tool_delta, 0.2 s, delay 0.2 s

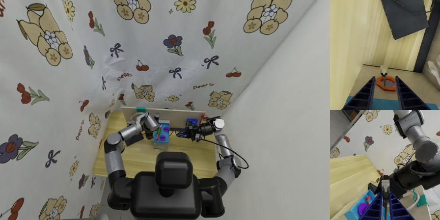R 114 1077 456, -96 13 -24, -25 -77 59, 12. L -104 1260 532, -15 99 5, -14 -7 99, 35. Camera 1413, 2 85 52, 100 -2 0

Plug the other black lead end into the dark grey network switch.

R500500500500500500488 L499497513501500500501
